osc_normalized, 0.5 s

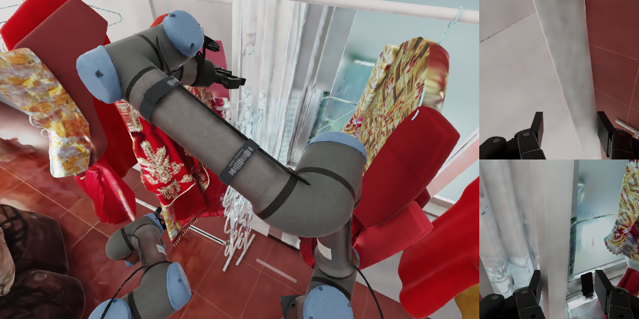R 574 -69 1629, 55 -74 -40, -81 -59 -1, 53. L 743 481 573, 84 9 -53, -49 52 -69, 53. Camera -79 -40 1960, 68 -4 -74, -5 -100 1

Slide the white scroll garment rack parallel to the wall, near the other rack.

[-0.003, -0.002, 0.001, 0.005, 0.012, -0.010, -0.20, 0.015, -0.006, 0.000, 0.000, 0.000, 0.000, -0.20]
